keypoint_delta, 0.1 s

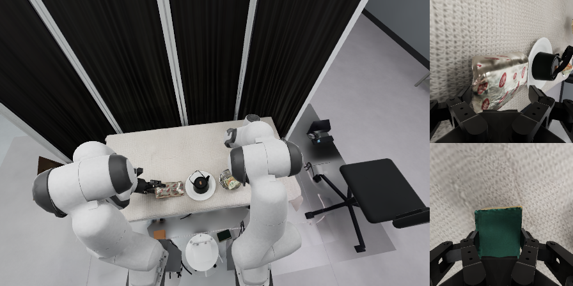R 203 1077 634, 0 100 -1, -36 -1 -93, 55. L -284 1079 393, 69 71 12, 70 -70 11, 85. Camera 1133, 2 84 55, 100 -2 0

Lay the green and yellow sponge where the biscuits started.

R510525488502499503502501503 L472498496504497500499504497
